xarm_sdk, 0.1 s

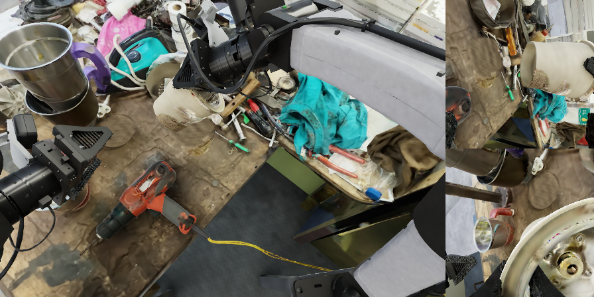R 395 42 255, 20 75 -63, 27 -66 -70, 18. L 286 194 232, 69 -57 -45, 13 -52 85, 93. Camera 73 25 633, 43 -10 -90, -14 -99 4
right.set_servo_cartesian([395.0, 41.6, 255.3, -131.8, -19.7, 1.8])
right.set_gripper_position(164)
left.set_servo_cartesian([286.1, 194.0, 232.2, 118.1, -16.4, 41.7])
left.set_gripper_position(845)

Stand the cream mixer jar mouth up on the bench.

right.set_servo_cartesian([395.0, 57.5, 223.3, -146.4, -20.5, 11.5])
right.set_gripper_position(3)
left.set_servo_cartesian([265.6, 203.4, 209.4, 125.4, -14.7, 42.2])
left.set_gripper_position(850)
